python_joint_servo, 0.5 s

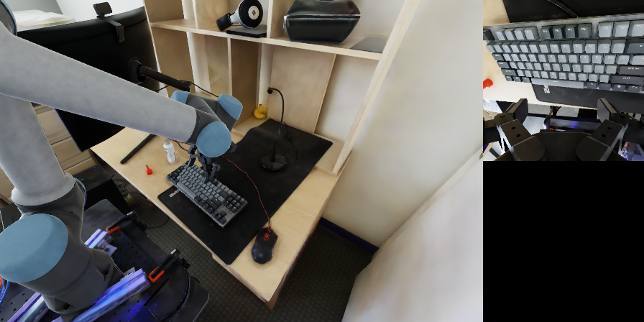R joints -208 -79 114 -98 -82 -21, 419 -32 124, -33 32 -89, -21 -94 -27, 85. Camera 101 -463 630, 61 44 -66, 59 -81 0
arm.servo_j([-3.626, -1.376, 1.982, -1.717, -1.432, -0.359])
arm.gripper.move(0.085)

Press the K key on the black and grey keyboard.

finish()
